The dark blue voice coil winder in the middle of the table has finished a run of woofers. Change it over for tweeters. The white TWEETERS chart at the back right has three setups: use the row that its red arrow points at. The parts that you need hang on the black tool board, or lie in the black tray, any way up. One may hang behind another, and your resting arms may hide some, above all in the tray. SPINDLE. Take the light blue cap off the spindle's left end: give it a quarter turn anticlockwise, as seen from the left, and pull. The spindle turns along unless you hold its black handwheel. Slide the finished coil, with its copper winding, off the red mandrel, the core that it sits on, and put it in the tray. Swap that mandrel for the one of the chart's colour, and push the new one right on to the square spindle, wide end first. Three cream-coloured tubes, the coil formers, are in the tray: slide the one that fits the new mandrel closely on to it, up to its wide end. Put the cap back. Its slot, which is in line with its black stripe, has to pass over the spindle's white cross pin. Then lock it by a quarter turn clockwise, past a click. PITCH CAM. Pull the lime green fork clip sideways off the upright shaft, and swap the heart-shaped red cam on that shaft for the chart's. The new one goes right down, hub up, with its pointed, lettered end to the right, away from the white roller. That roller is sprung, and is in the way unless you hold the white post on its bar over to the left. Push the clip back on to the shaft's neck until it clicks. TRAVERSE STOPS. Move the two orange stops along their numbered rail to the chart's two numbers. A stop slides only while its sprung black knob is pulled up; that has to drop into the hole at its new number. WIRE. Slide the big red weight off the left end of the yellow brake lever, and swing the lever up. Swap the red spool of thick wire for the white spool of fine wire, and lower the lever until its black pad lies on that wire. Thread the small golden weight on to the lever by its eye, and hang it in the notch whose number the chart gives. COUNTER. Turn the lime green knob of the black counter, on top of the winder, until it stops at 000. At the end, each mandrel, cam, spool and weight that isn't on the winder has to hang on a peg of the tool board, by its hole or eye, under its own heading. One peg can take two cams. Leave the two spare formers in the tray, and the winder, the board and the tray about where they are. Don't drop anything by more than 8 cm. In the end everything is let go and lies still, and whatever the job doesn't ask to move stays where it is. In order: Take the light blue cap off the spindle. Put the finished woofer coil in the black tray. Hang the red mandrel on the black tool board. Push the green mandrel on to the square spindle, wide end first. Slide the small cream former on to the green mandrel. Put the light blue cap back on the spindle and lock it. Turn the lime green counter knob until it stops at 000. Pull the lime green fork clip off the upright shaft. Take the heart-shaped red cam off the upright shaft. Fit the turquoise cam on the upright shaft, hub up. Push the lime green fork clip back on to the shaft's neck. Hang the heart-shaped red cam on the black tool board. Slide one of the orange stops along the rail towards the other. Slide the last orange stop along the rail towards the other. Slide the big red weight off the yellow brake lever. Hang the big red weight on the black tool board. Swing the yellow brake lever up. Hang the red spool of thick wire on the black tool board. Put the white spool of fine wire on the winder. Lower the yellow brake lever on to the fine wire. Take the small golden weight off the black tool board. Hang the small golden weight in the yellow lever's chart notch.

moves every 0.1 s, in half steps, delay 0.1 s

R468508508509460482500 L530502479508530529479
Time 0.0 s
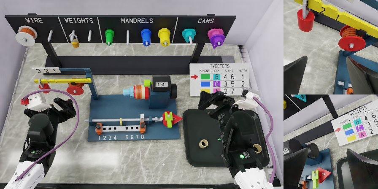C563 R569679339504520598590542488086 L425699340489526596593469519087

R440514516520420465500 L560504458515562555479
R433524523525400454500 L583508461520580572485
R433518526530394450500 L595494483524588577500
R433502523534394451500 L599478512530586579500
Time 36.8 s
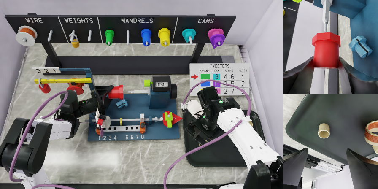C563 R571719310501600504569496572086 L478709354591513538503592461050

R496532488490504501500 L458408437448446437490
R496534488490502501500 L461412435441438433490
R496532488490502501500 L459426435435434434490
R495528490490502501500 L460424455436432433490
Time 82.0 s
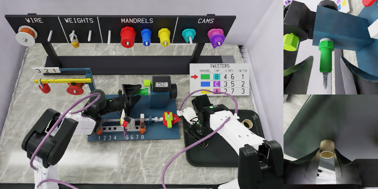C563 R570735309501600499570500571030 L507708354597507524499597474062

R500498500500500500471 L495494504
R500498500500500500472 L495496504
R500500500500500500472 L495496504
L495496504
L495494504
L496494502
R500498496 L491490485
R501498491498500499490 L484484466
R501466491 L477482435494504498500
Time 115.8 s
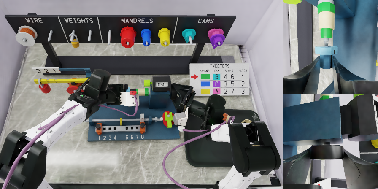C563 R536709357413511548500403523064 L491707355569562539500553415026

L511500502
L513500501
L513500501
L518500502
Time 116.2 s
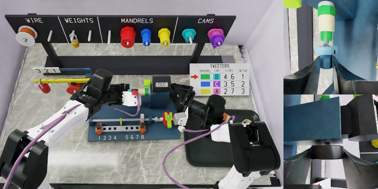C563 R536709357413511548500403523064 L492708355568562539500553415026

L519500500
L514500500
L507500500
L504500500
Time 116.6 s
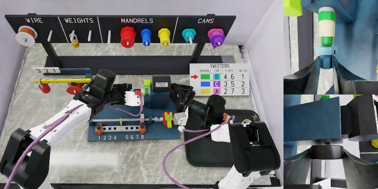C563 R536709357413511548500403523064 L494708355568562539500553415026

L504500500
L504500500
L504500500
L504500498
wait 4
R500508496469500499490 L501482510533500500490
R499518490436500499490 L500462519565498499490
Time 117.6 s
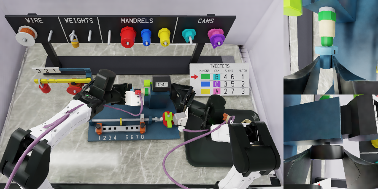C563 R536709357413511548500403523064 L494708355568562540501553415026

R500514486419500500490 L499460516582498498490
R500510481412500500490 L497456515589498498490
R501506479415500500490 L497462512587498499490
R502504478416500501490 L497468508585500500490
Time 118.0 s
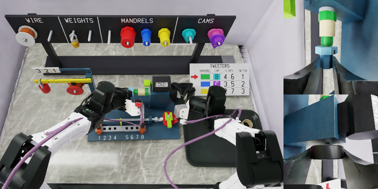C563 R536709356413525542499413549064 L494708355567549556501575433026

R502504478418500502490 L495468504583500501490
R504504479421500501490 L496470500580500502490
R504496486432500502490 L494482494568500501490
R505490492443502504490 L494492491557500504490
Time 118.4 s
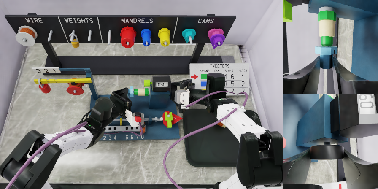C563 R536709356413539531499436577064 L494708355567528569499593462026

R502494497466500502490 L498496496538500501490
R500500500481500500490 L501500498523500501490
R500498500492500502490 L501500498512502500490
L501500498508502503490
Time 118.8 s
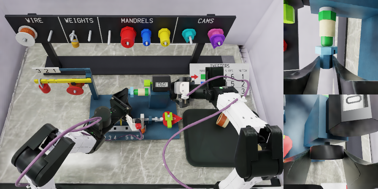C563 R536709356414544524498450587064 L494708355567515573501598479026

L501500498505502503490
L501500498505502503490
L501500498505502503490
R500498500496500502523 L501500498505502503540
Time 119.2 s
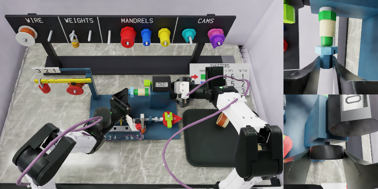C563 R536709356414545524498450587064 L494708355567515573501598479026

R500498500497500501523 L501500498505502503540
R500498500499500502522 L501500498505502503538
R500500496 L496498500
R500502493 L492498502
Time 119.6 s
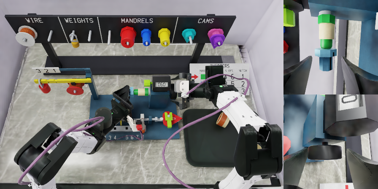C563 R536708357414545524498450587086 L496708355568514572500598481066

R500502493 L492502502
R500502493 L492504502
R499502490496498502500 L494504498
R500504486494498501500 L497506498
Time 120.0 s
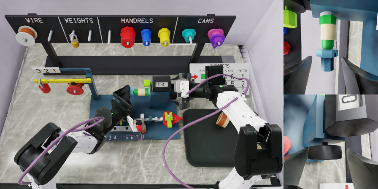C563 R536708357414545524498450587086 L496707354568513572500598482066

R519488479497496501500 L486496496500502500500
R538474470500494500500 L475486491
R552464472503496499500 L454496475491504499500
R558450480509496501500 L439502458481506500500
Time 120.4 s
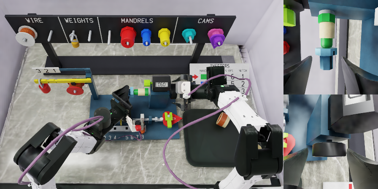C563 R539709355414545522498453589086 L494708354568514572499598482066

R539444487512496500500 L445502434459512493500
R523446491513494501500 L458510418437516488500
R507456493512494500500 L492484431420524477500
R502464494511496502500 L519466448407528471500
